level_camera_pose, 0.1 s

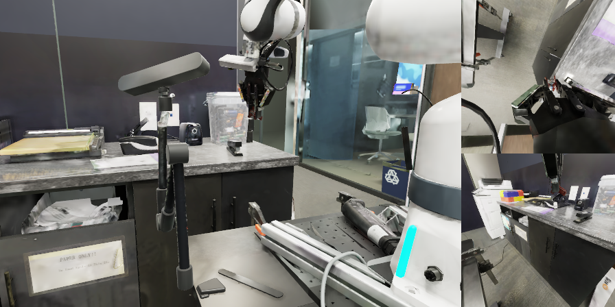R 77 61 935, -2 98 22, -69 -17 70, 26. Camera 246, 0 20 98, 100 0 0
R519515484498598522431483570026

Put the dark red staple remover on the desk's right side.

R532522469503598519442486580000
